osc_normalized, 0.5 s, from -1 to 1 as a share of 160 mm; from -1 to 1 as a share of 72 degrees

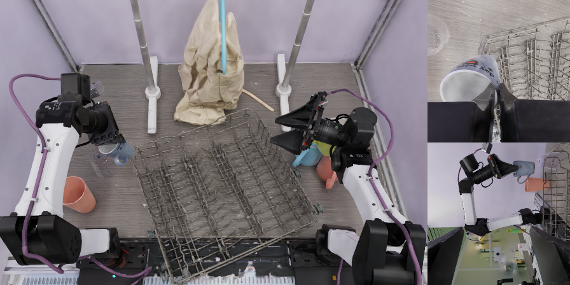R 252 -157 299, 38 93 0, 0 0 -100, 88. L 279 271 224, 45 -18 -87, 21 -93 30, 6. Camera -167 -4 977, 49 1 -87, -1 -100 -2

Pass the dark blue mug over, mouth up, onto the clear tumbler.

[0.004, -0.002, -0.001, 0.002, 0.002, -0.001, -1.00, 0.020, 0.192, -0.063, 0.121, 0.016, 0.009, 1.00]
